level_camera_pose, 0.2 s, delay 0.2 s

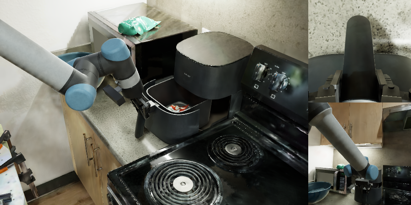R -40 655 908, 27 94 20, -59 -1 80, 31. Camera 787, 0 56 83, 100 0 0
R490664477527594520441499580031

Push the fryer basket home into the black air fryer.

R503662486527594520440500580000
